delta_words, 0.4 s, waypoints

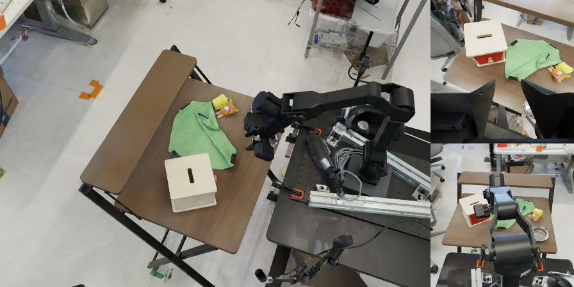R 107 1100 714, -57 82 3, 0 -3 100, 46. Camera 1297, 0 84 54, 100 0 0

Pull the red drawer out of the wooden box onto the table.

R left 50 down 108 near 47 tipnear 1 ccw 12 tipright 9 close 1
